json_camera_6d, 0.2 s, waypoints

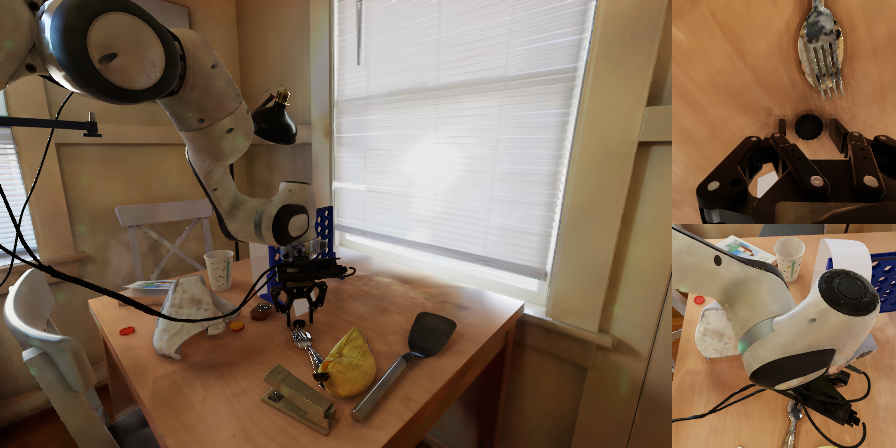R -91 241 822, -1 97 23, -96 6 -26, 52. Camera 434, 0 -97 -23
{"arm": {"position": [-0.091, 0.241, 0.822], "rotation": [0.264, 0.223, -0.938, -0.964, 0.056, -0.258], "gripper": 0.052}}

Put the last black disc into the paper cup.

{"arm": {"position": [-0.092, 0.240, 0.820], "rotation": [0.262, 0.219, -0.940, -0.965, 0.054, -0.257], "gripper": 0.052}}
